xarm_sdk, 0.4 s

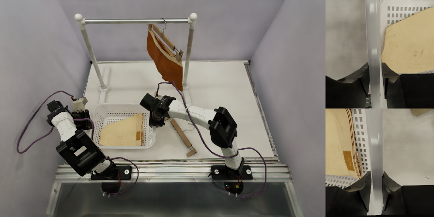R 227 92 98, 26 20 -94, -2 -98 -22, 17. L 218 427 104, 46 -20 -87, 1 -97 23, 17. Camera -169 39 971, 50 1 -87, 0 -100 -1
right.set_servo_cartesian([227.0, 92.1, 97.7, -167.1, -14.2, -4.6])
right.set_gripper_position(172)
left.set_servo_cartesian([217.8, 427.0, 103.7, 164.9, -26.2, 7.5])
left.set_gripper_position(172)

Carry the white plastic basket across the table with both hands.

right.set_servo_cartesian([221.9, 94.8, 87.8, -165.6, -11.3, -5.1])
right.set_gripper_position(0)
left.set_servo_cartesian([221.1, 418.6, 81.0, 161.1, -26.6, 6.7])
left.set_gripper_position(0)
